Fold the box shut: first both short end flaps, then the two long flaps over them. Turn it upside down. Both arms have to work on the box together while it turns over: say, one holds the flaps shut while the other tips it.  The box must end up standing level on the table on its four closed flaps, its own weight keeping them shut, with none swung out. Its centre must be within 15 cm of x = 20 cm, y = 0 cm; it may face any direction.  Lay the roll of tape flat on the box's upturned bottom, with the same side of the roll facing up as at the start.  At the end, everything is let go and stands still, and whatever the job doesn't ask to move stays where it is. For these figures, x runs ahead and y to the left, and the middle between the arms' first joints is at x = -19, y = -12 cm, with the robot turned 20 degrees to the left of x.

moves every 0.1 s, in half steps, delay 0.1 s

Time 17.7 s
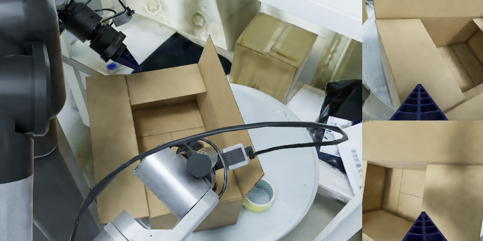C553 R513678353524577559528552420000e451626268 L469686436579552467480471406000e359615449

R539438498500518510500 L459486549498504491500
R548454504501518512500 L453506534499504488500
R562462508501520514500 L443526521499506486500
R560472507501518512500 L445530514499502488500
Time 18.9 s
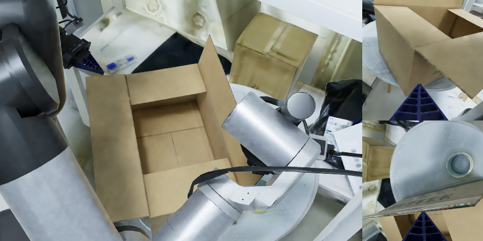C553 R543663356524583551482555418000e482624281 L440699441585529457461479410000e360625434

R528548507503520513500 L493520445
R517550502500516513500 L497510444
R514550505501514512500 L503506445e486490478
R514558505503516510500 L510504437e485490474
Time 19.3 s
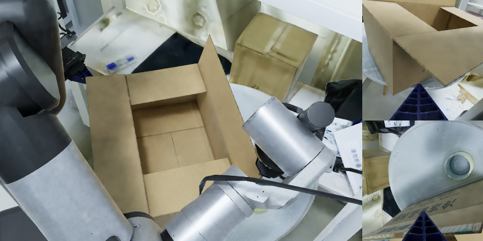C553 R549671357522584549467554422000e484626286 L439702431586527457462480410000e361627428

R508566501503516513500 L508504426
R503540500502510509500 L506502458
R489508499503512508500 L500470487492498506500
R479490496506516511500 L498442501487498513500
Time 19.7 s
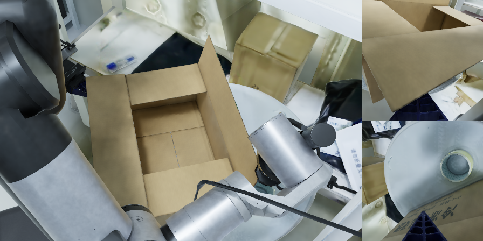C553 R550680357521585549455553428000e483628289 L440702421586528457462477410000e358625423

R484494495505510506500 L497458500493500508500
R483492498505512506500 L507458500492498509500
R475490497509518511500 L512442503482496516500
R465488494511520514500 L522432503481498517500
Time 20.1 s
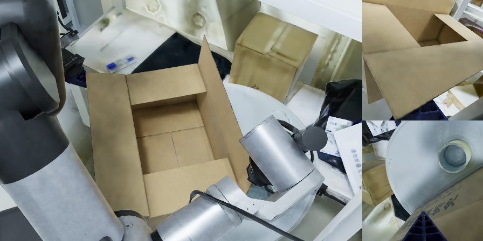C553 R546679356521584550445552435000e479630287 L441692421585531456467465412000e352617424

R461490492511524517500 L531436504480496520500
R457492493512526519500 L539444505479494521500
R453496491512526519500 L545452506477494523500
R450502491513526520500 L553462507475494524500
